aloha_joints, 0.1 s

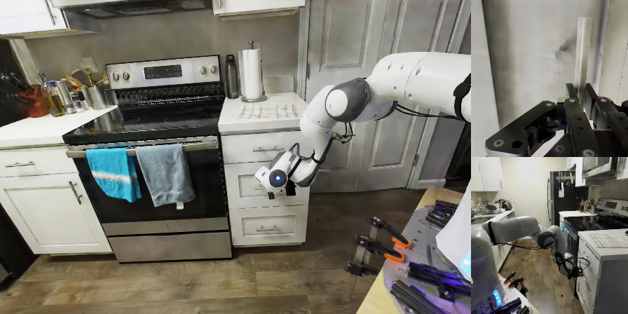R joints -16 85 9 -66 -126 147 53, 729 -167 -363, 56 -52 -65, -47 44 -76, 13. Camera 68 607 326, 69 -58 -44, -67 -74 -7
[-0.277, 1.479, 0.166, -1.154, -2.195, 2.567, 0.926, 0.15]

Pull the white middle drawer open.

[-0.218, 1.352, 0.170, -1.433, -2.267, 2.438, 1.107, 0.00]
